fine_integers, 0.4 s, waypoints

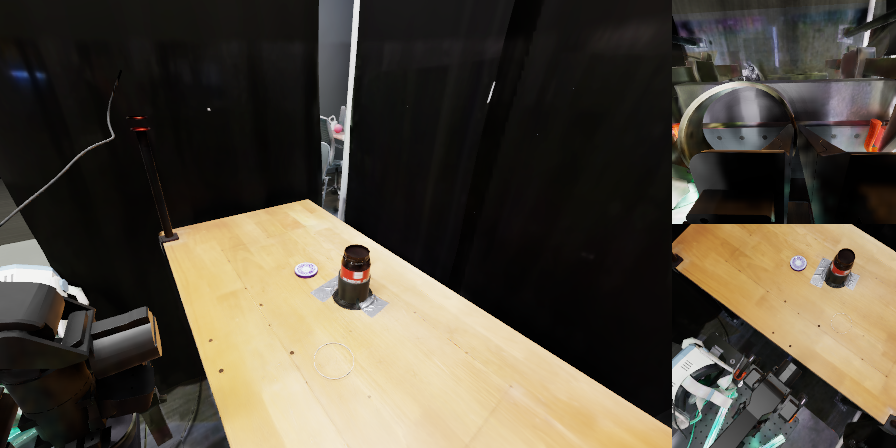R 90 0 25, -3 -1 -100, 1 -100 1, 2. Camera 248 -321 485, 49 74 -46, 85 -53 4
8954,-4,2452,31352,128,-526,192

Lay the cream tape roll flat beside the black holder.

9818,29,5565,31342,136,-585,0
